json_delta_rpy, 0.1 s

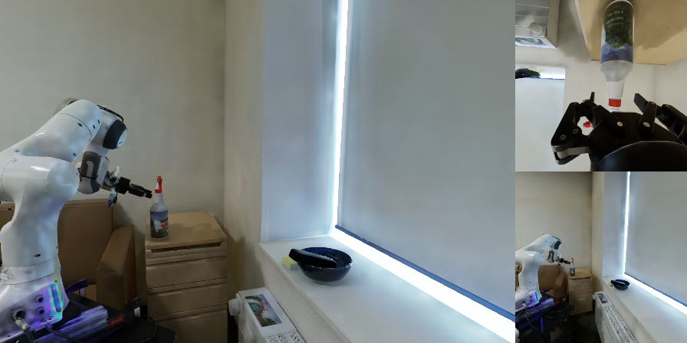R 688 307 221, 68 -62 -39, 67 74 -2, 89. Camera -391 -813 538, 89 45 -13, 45 -89 1

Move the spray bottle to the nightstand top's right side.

{"arm": {"position": {"x": 4.0, "y": -3.9, "z": -2.7}, "rotation": {"roll": 0.0, "pitch": 0.1, "yaw": -0.1}}}
